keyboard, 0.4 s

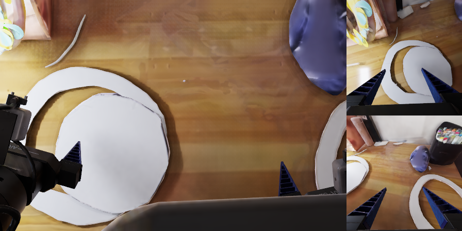R 219 769 123, -17 57 80, 97 -1 22, 103. L -203 797 164, 20 72 66, 96 -2 -28, 103. Camera 876, 0 97 24, 100 0 0

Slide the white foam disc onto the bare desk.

L> d9 f15 s34 k10 e11 j5
